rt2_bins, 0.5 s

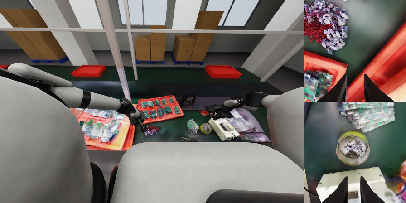R 389 -373 173, 0 10 -100, 100 2 0, 14. L 379 151 108, 4 -2 -100, -52 85 -4, 20. Base. Camera 63 61 669, 70 -1 -72, 0 -100 1

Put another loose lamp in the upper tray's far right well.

0 128 128 128 128 128 128 214 67 65 114 129 137 46 195 128 128 128
